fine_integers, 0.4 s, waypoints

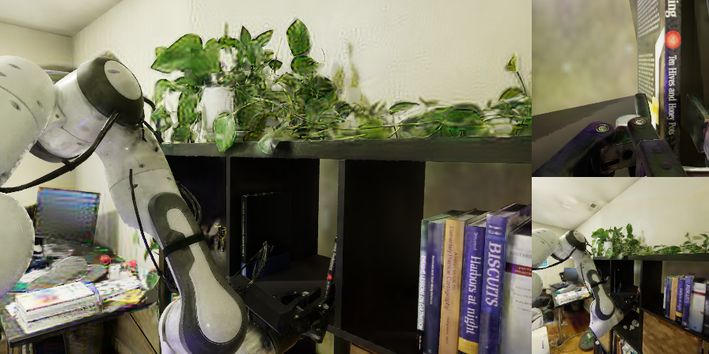R 621 -36 48, 97 -10 24, -5 -98 -20, 30. Camera 23 -448 346, 72 69 -7, 70 -72 1
62116,-3567,4802,-18674,2917,-24056,2956

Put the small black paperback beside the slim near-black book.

63812,-3596,4202,-18515,2829,-24359,3039
